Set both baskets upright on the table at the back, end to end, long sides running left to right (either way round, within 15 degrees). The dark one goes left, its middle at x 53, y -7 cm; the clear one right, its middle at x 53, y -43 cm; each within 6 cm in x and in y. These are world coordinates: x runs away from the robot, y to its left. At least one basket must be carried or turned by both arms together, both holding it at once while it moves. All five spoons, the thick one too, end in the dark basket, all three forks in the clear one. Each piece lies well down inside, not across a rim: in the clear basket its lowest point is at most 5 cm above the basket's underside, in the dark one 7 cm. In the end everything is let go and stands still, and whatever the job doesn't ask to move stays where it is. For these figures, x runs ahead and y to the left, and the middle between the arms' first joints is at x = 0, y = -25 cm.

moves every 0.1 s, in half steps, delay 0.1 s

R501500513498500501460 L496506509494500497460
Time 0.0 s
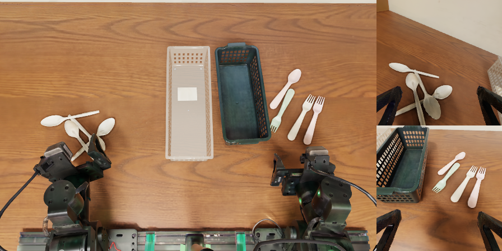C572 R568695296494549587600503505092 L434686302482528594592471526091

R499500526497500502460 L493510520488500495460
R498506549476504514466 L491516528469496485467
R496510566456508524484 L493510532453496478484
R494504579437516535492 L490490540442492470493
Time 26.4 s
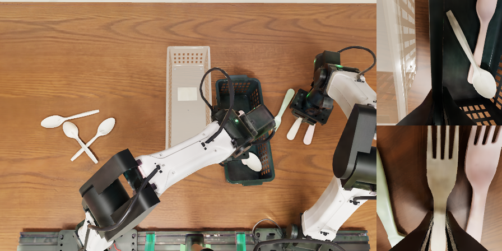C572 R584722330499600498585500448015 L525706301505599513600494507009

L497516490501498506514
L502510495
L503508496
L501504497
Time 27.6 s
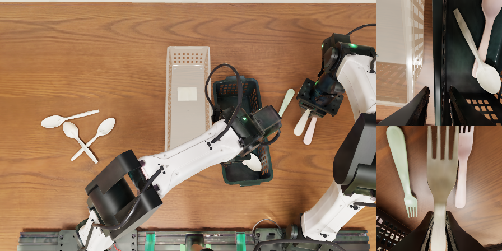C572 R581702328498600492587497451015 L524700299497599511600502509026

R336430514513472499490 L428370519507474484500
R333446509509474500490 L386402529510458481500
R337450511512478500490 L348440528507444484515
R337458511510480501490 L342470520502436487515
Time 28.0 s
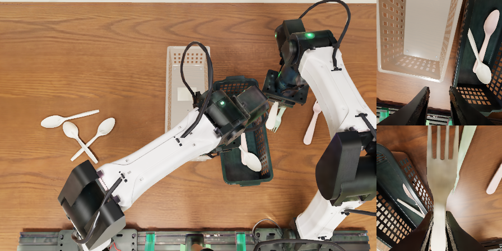C572 R555692330500600496595499470015 L511684301498599513597499523030

R336470507504480500490 L345482518500434488507
R335472508503480501490 L348482519502434487500
R333476509504480500490 L351480517502434487500
R333478509505480502490 L354482517504434486500
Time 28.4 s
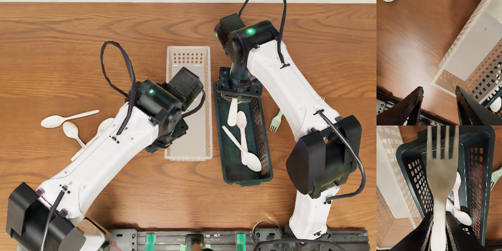C572 R527689331501600497599499486015 L482683305495599511582498557040

R361526505505480502490 L353484516504436486500
R387572503505482502490 L354486513505438488500
R440604499503490501490 L355486515507438487500
R476618493499494498490 L357486516508440489500
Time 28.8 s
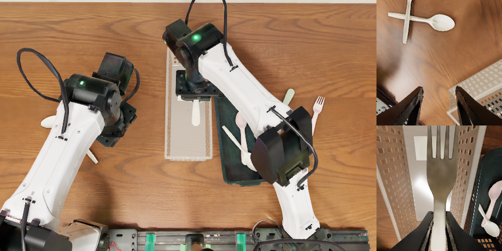C572 R505696333499600500600501499015 L455683308493599510552495585040

R499604487497498495490 L356488516508446489500
R500584488 L357488518509452491500
R500562491 L368488521507468492500
R498550492 L381482530509482495500
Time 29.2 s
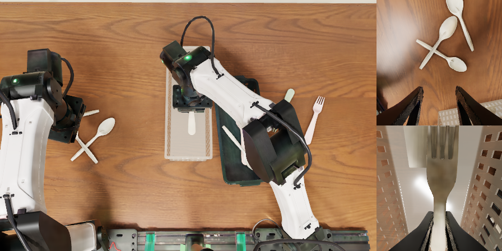C572 R504714332500600499600500500015 L429684309493599507517494598040

R498528492499498498514 L414474530511496496500
R497512495499498498513 L441474526512504498500
R494502497502498499510 L471474521512508498500
R495500498 L486474519512508498500
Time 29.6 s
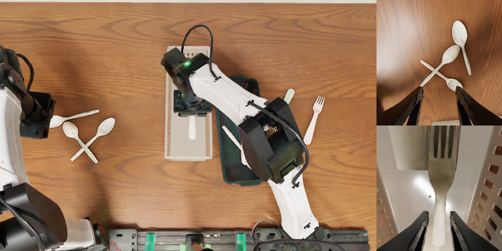C572 R504719332500600498600500500027 L415684311493600506509495599040

R490486503 L495474519511508499500
R484470509 L495474519511506499500
R484430512506498499500 L495476519511506499500
R484396512512498500500 L495476516511504499500
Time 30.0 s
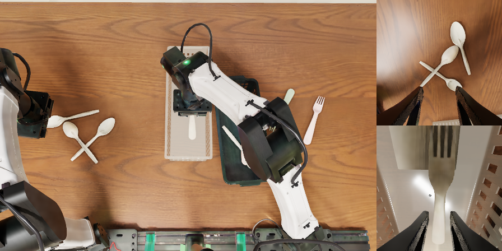C572 R504717332501600497600499500027 L414684312494600507510493599040

R483368507545496498500 L497482511509504500500
R480346505577494498500 L499488507
R461344479597496494500 L500490504
R448358460604498490500 L499492503
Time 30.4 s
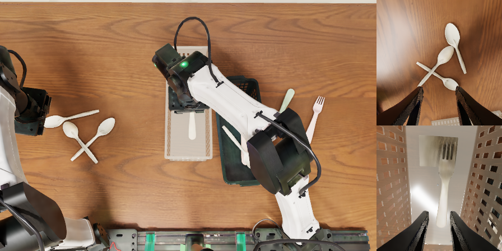C572 R500703331501598517600498505027 L414682313495599510512490599040

R443422452593504487525 L500496500
R451474454581510485525 L499496498
R483498478555516488512
R503498498536516494500
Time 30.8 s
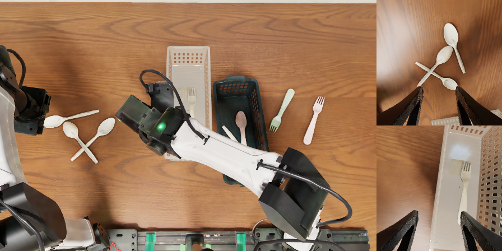C572 R487695321501582558599491510051 L413682313495599511512490599040

R512492514522516499500
R514492513515512498500
R509490511511508499500
R507490508509506500500
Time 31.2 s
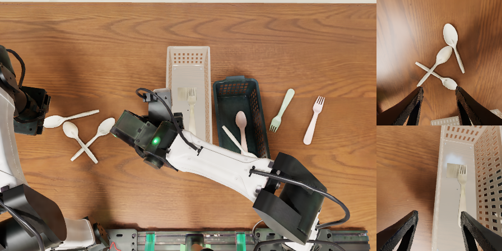C572 R487696321505576565599489505052 L413681313494599512512489599040

R506490506506506499500
R504492507506506499500
R503492505506504499500
R502492503
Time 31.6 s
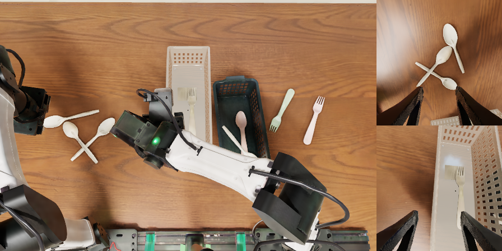C572 R488695322507574567599489503052 L413681313494599512512489599040

R498492501
R497494499
R497496499
R496496497
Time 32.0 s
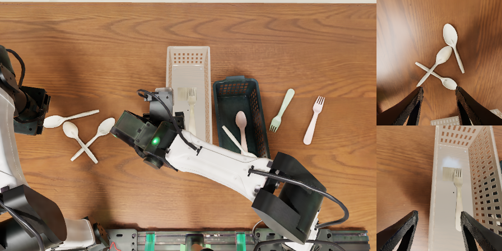C572 R488695322508573568599488501052 L413681313494599512512489599040

R496496497
R496496497
R495496498
R496496500
R496496500
R497496499
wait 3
R497506511
R496516518
R496534534498502501500
R499550547
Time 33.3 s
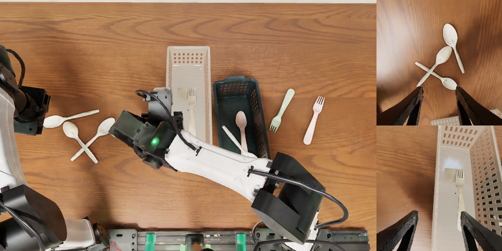C572 R486695323507573568599489502052 L413681313494599512512489599040

R505556550
R511552549
R511538535
R509530525
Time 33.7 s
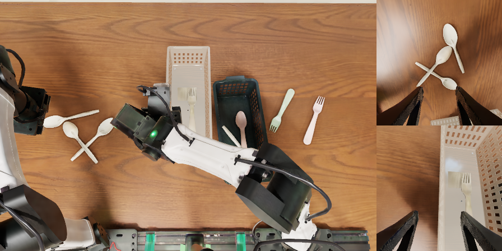C572 R486702329507572569599490500052 L413681313494599512512489599040

R506522515
R507518512
R509516511
R509514511
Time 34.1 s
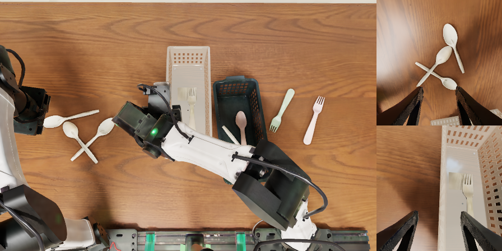C572 R486703330507573568599489501052 L413681313494599512512489599040

R509514511
R509514511
R508514507
R504510503
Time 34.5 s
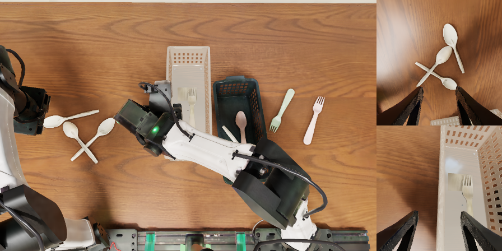C572 R486704332507573568599489501052 L413681313494599512512489599040

R502506499
R502504499
R502504499
hold
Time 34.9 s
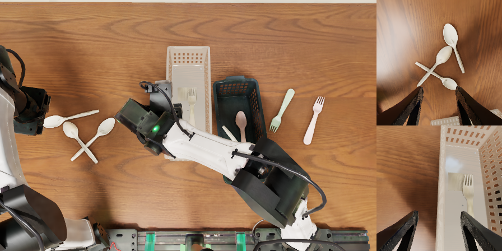C572 R486704332507574567599489501052 L414681313494599512512489599040

R503504498
R503502498
hold
R503502498
R503502498
R503502498
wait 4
R500500500502500499460
R500500500502500499460
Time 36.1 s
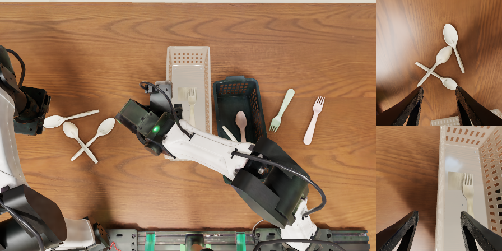C572 R487705331507574567599489501041 L414681313494599512512489599040

R501498502502500499469
R499498503502500499488
R498498501500500500493
R498498501500500500493
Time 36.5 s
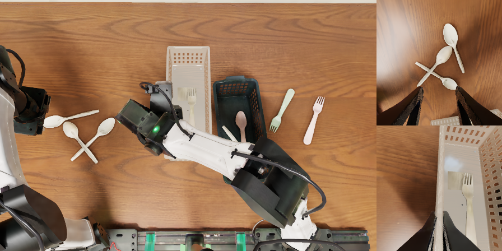C572 R487705331508574567599489501008 L414681313494599512512489599040

R498498501500500500493
R493484508
R487470514
R467454527501486502493
R451442539503474505493
R442448539505454504493
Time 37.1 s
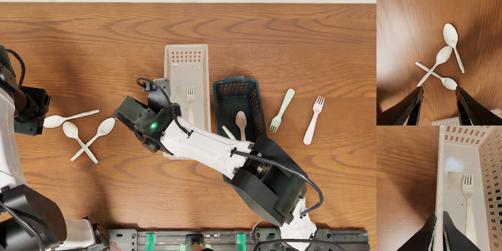C572 R485703333507575566599488504008 L414681313494599512512489599040

R434462534504440503493
R440476524501428497493
R448482518499422494493
R454486512499420494493
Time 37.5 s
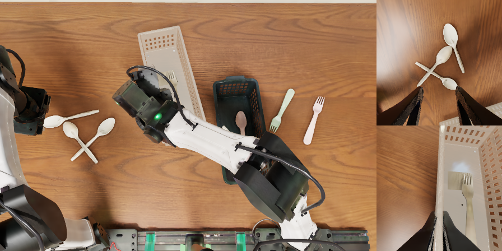C572 R476699340486573567595491529008 L414681313494599512512489599040

R453484510500418496493
R455482505501416497493
R457482501500414500493
R461480499501414502493
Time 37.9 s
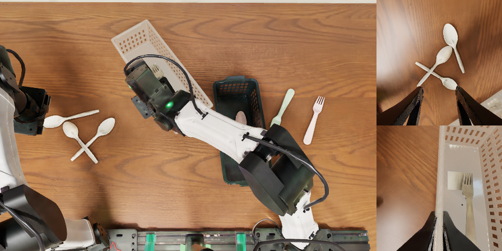C572 R472700343466575556578489561008 L414681313494599512512489599040

R461478499503414505493
R463470500503412510493
R469464499504412511493
R478462501504410511493
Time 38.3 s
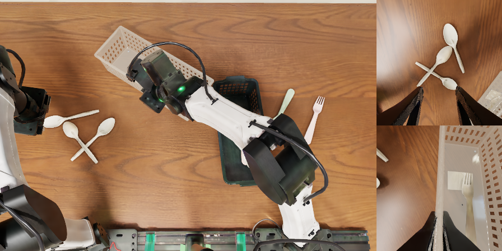C572 R472702345451578539551490586008 L414681313494599512512489599040

R483464503503410514493
R504466528504418516493
R523468554505428518493
R564470553506448519493
